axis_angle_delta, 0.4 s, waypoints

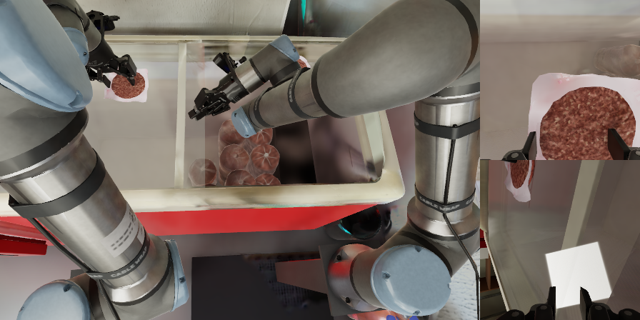R 470 78 4, -26 80 -54, 18 -51 -84, 26. L 589 292 3, -1 -17 -99, -5 -98 17, 71. Camera 56 41 722, 35 -10 -93, -10 -99 7

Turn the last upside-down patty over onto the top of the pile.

right position: 0.0 0.0 0.0; gripper: 2.6
left position: 0.0 -3.0 0.1; rotation: 0.01 0.00 -1.00 2.9; gripper: 7.0
